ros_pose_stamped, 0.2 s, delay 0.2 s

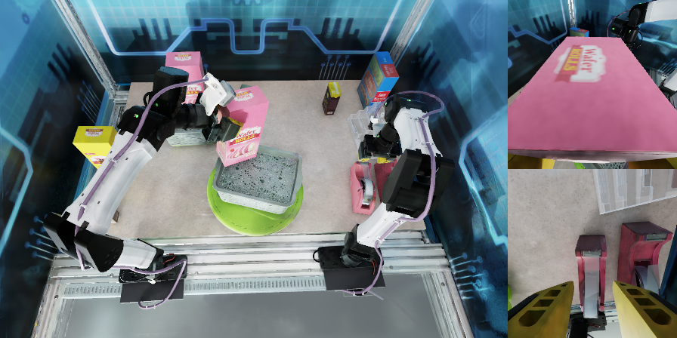R 284 -406 127, 0 1 -100, -17 -99 0, 44. L 293 39 360, 33 -82 -47, -92 -39 5, 61. Camera -173 33 931, 48 -5 -87, -7 -100 2
right_pose: {position: {x: 0.2838, y: -0.4062, z: 0.1269}, orientation: {x: -0.997, y: 0.083, z: 0.002, w: 0.002}}
right_gripper: {position: 0.0442}
left_pose: {position: {x: 0.2927, y: 0.0393, z: 0.3595}, orientation: {x: 0.723, y: -0.459, z: 0.418, w: 0.303}}
left_gripper: {position: 0.0609}

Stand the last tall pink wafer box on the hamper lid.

right_pose: {position: {x: 0.2835, y: -0.4061, z: 0.1266}, orientation: {x: -0.997, y: 0.083, z: 0.003, w: 0.003}}
right_gripper: {position: 0.0439}
left_pose: {position: {x: 0.2719, y: 0.0038, z: 0.3680}, orientation: {x: 0.576, y: -0.585, z: 0.402, w: 0.406}}
left_gripper: {position: 0.0499}
